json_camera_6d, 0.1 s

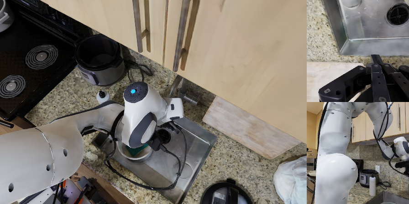R 80 104 809, 38 39 84, -68 -49 54, 0. Camera 1135, 0 -45 -89
{"arm": {"position": [0.080, 0.104, 0.809], "rotation": [-0.627, 0.775, -0.081, -0.681, -0.494, 0.540], "gripper": 0.000}}

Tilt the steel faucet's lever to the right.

{"arm": {"position": [0.126, 0.095, 0.817], "rotation": [-0.489, 0.852, -0.185, -0.820, -0.376, 0.432], "gripper": 0.000}}
